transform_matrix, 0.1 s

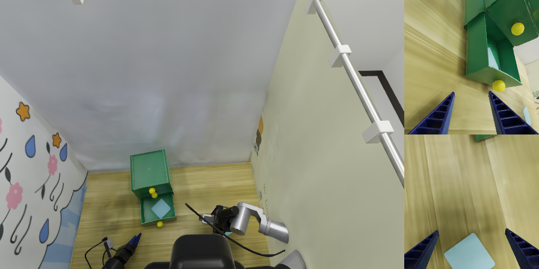R 271 -80 76, 6 47 -88, 99 -13 0, 97. L 230 297 51, 82 -36 -44, 12 -65 75, 51. Camera 67 -22 1368, 49 -2 -87, -3 -100 0
right matrix: 0.120 0.991 0.060 0.271 0.872 -0.134 0.471 -0.080 0.475 -0.004 -0.880 0.076; gripper: 0.097
left matrix: 0.554 0.121 0.824 0.230 0.673 -0.647 -0.358 0.297 0.490 0.753 -0.440 0.051; gripper: 0.051

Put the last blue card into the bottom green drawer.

right matrix: -0.016 1.000 -0.017 0.263 0.892 0.022 0.452 -0.095 0.452 -0.008 -0.892 0.069
left gripper: 0.052
